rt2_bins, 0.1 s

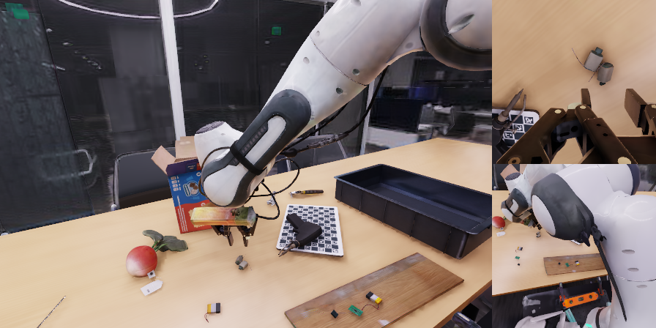R 620 226 78, 4 -19 -98, 67 73 -12, 41. Camera 106 480 506, 83 -46 -32, -49 -87 -2

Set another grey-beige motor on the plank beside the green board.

0 129 127 123 128 127 128 134
